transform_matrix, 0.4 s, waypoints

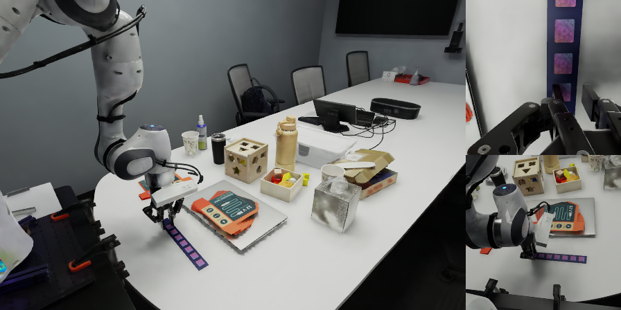R 407 40 24, -1 -1 -100, -100 3 1, 28. Camera 123 -661 629, 57 69 -44, 77 -64 -2
matrix: -0.034 -0.999 -0.006 0.407 -0.999 0.034 -0.011 0.040 0.011 0.006 -1.000 0.024; gripper: 0.028

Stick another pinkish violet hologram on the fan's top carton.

matrix: -0.035 -0.999 -0.006 0.413 -0.999 0.035 -0.001 0.041 0.001 0.006 -1.000 0.014
